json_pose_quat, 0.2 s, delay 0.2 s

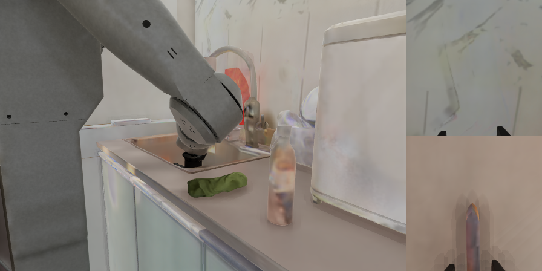R 426 7 614, -2 7 -100, 94 33 1, 22. L 426 346 1239, 93 10 35, 7 -99 10, 30. Camera -10 -785 1002, 51 84 -18, 85 -52 0
{"right": {"position": [0.426, 0.007, 0.614], "rotation": [0.027, -0.579, -0.815, -0.024], "gripper": 0.022}, "left": {"position": [0.426, 0.346, 1.239], "rotation": [0.001, -0.569, -0.059, -0.820], "gripper": 0.030}}

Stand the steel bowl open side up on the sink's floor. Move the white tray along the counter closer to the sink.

{"right": {"position": [0.425, 0.007, 0.613], "rotation": [0.025, -0.582, -0.813, -0.021], "gripper": 0.025}, "left": {"rotation": [0.000, -0.569, -0.060, -0.820]}}
